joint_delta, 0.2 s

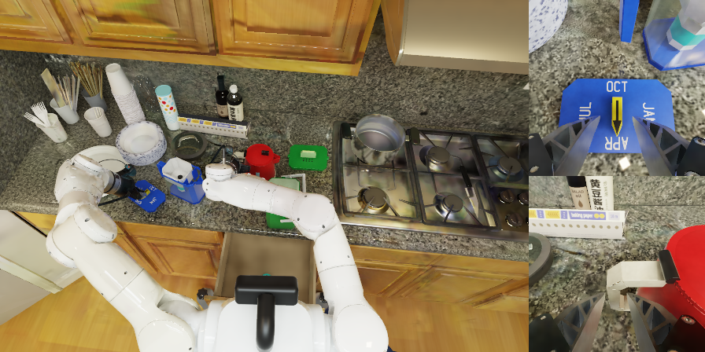R joints 5 -101 -13 -58 140 4 -70, 633 133 100, 75 -6 -66, -8 -100 0, 23. L joints -42 -46 99 -60 -102 11 -53, 512 481 51, 35 -23 -91, -56 -83 0, 35. Camera -104 6 1113, 55 1 -83, 3 -100 1

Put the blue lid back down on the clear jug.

R534532522415518482452499 L519500491506495497506501
